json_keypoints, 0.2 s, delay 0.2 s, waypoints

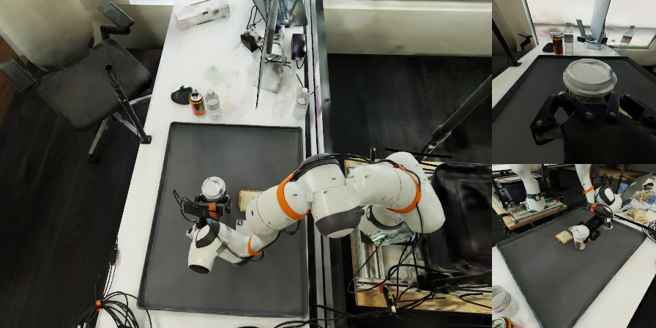R 632 -72 90, -1 -94 -35, -100 0 2, 76. Camera 473 392 1272, 3 -45 -89, -100 -6 -1
{"arm": {"points": [633.5, 40.6, 132.9, 680.2, -71.8, 89.3, 583.9, -71.5, 91.7]}}

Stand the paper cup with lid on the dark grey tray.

{"arm": {"points": [634.9, 40.6, 106.4, 683.0, -71.2, 62.9, 586.7, -71.4, 63.4]}}
